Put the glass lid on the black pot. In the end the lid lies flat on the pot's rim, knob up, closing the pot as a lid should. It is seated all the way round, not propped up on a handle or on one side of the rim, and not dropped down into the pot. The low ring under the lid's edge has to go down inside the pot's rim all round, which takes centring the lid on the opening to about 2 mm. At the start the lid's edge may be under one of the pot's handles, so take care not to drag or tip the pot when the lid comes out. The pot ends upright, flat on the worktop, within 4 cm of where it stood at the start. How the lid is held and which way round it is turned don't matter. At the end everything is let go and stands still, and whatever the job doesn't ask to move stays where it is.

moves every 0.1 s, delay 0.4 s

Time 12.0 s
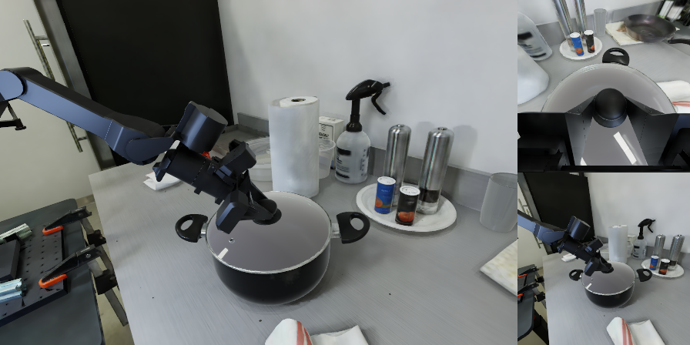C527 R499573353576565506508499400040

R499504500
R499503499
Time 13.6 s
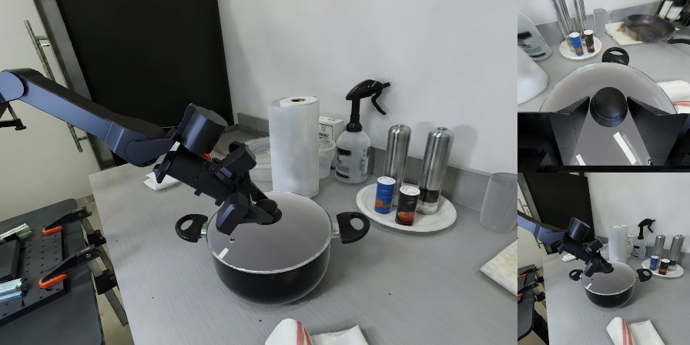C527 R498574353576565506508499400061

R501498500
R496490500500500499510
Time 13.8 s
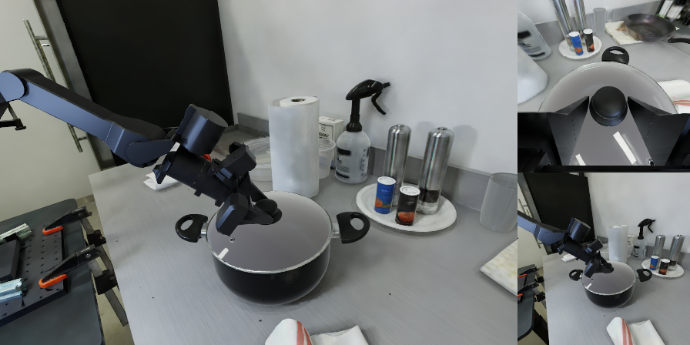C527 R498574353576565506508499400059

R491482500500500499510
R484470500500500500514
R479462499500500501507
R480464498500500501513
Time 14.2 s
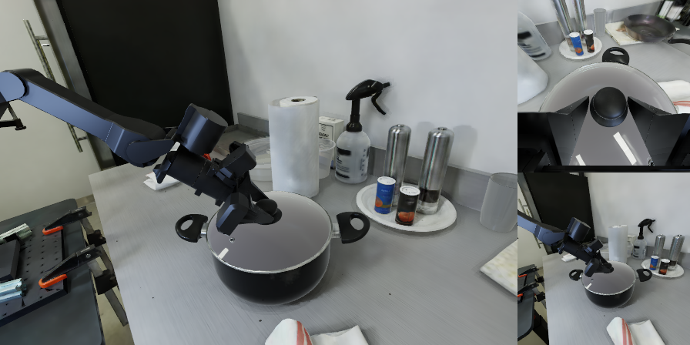C527 R498573353576565506508499400064

R482467499500500500506
R489484500
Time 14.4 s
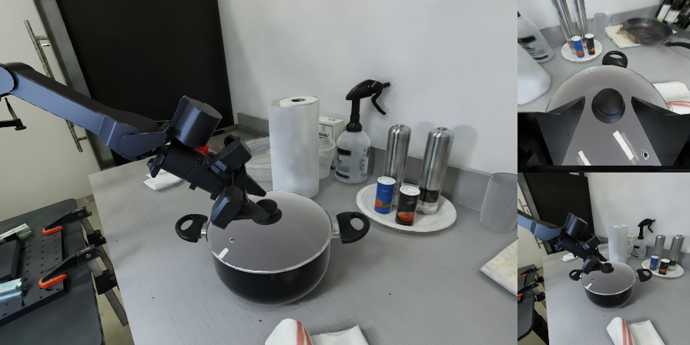C527 R495567353576564506508499400073

R496495500
hold
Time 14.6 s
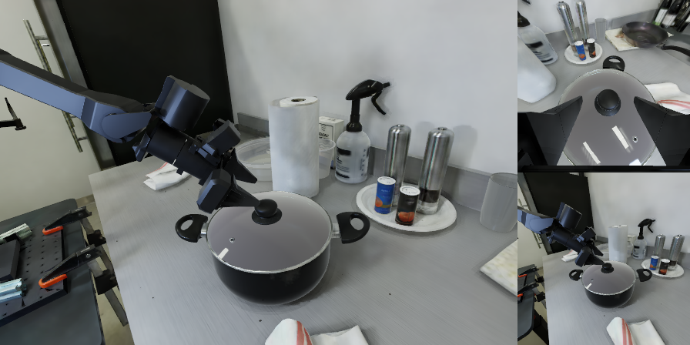C527 R491558353576564506508499400081

hold
hold
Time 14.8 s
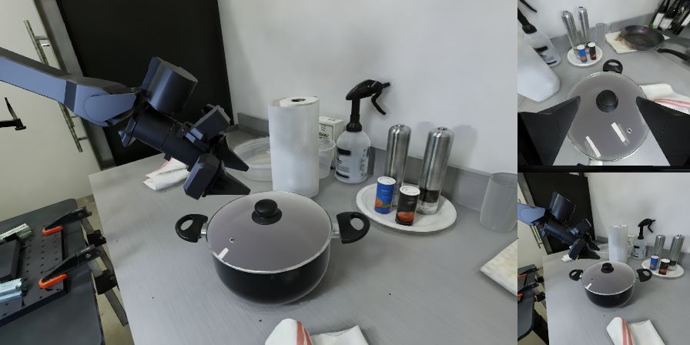C527 R489554353576564506508499400086

hold
hold
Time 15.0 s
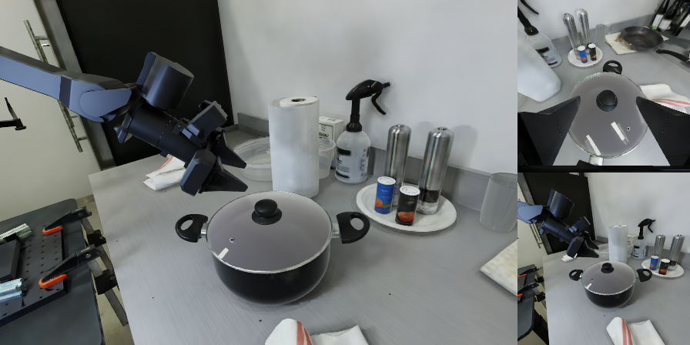C527 R489554353576564506508499400086

hold
hold
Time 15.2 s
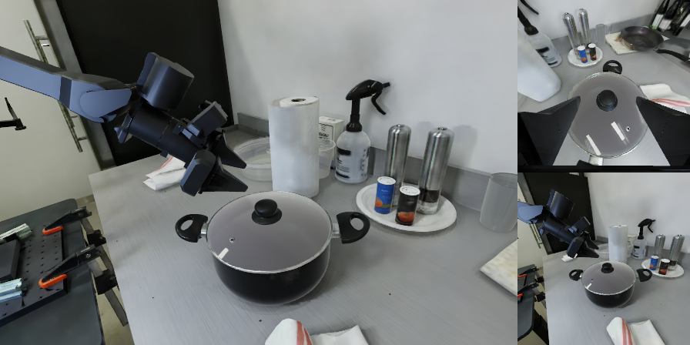C527 R489554353576564506508499400086

hold
hold
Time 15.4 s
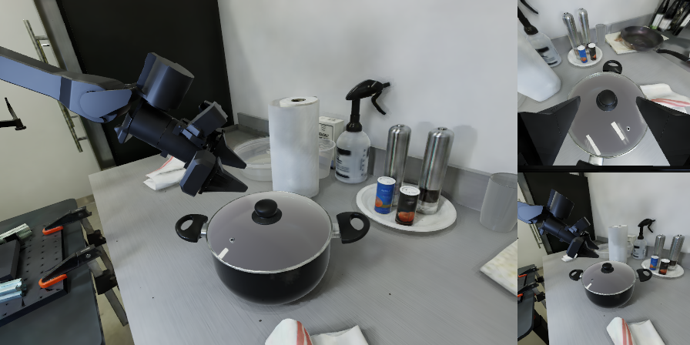C527 R489554353576564506508499400086

hold
hold
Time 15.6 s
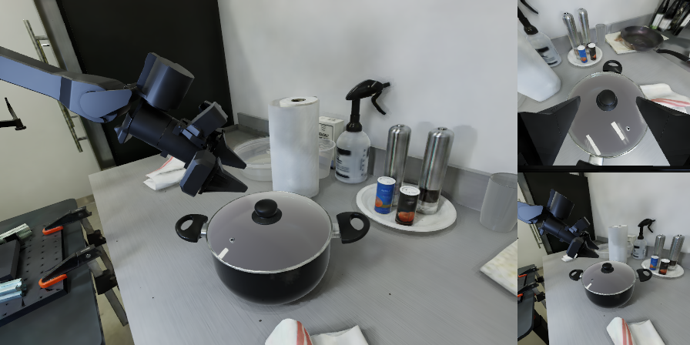C527 R489554353576565506508499400086

hold
hold
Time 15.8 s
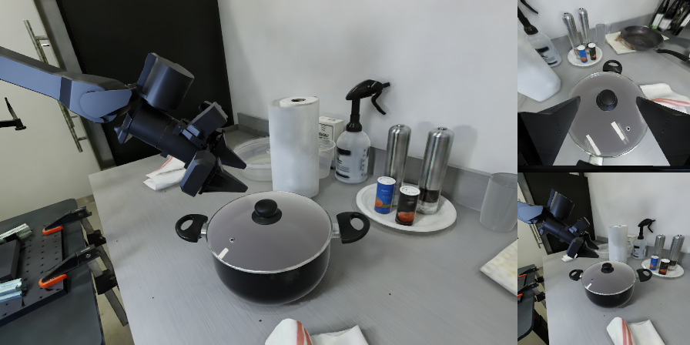C527 R489554353576565506508499400086

hold
hold
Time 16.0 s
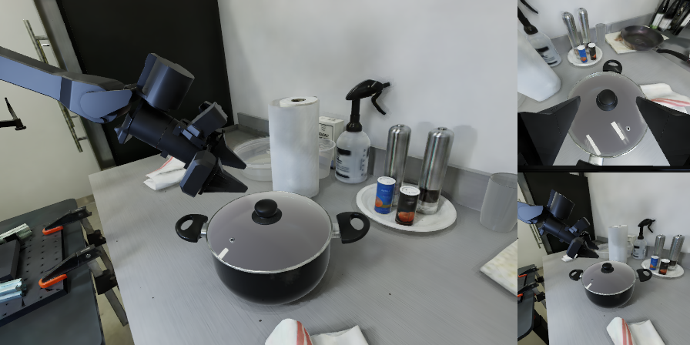C527 R489554353576565506508499400086

done
